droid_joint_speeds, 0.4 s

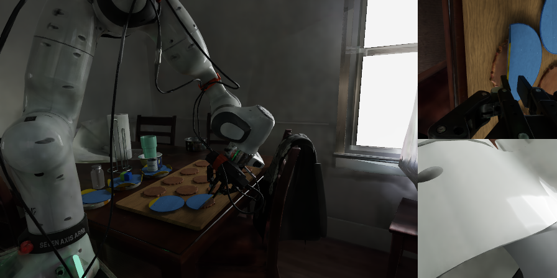R joints -20 19 4 -128 33 124 -56, 465 -39 63, -14 53 -84, -21 81 54, 18. Camera -123 -622 437, 69 69 -21, 70 -71 -4

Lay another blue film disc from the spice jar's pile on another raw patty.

[0.09, -0.41, 0.09, -0.31, -0.06, 0.11, -0.14, 0.60]
